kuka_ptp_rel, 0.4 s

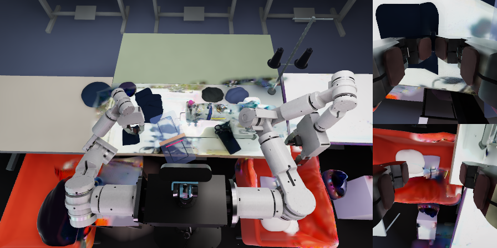R joints -3 106 -61 107 -116 -147 -17, 258 -518 331, -3 -1 -100, 100 2 -3, 101. L joints -132 -78 130 -105 -43 126 -66, 500 341 40, 0 -1 -100, 15 -99 1, 16. Camera -129 -10 1393, 46 2 -89, 2 -100 -1

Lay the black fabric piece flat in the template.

L: PTP_REL {A1 -0.70, A2 -3.38, A3 0.59, A4 0.94, A5 1.37, A6 1.23, A7 -1.28}
